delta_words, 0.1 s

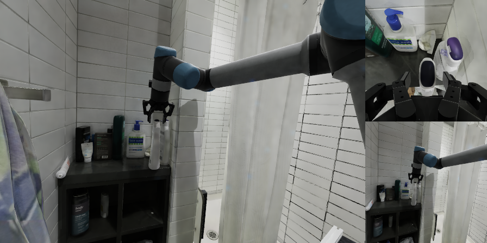R -114 61 664, -14 88 45, 96 0 29, 54. Camera 576, 1 9 100, 100 -8 0

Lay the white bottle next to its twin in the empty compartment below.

R down 17 away 9 tipaway 0
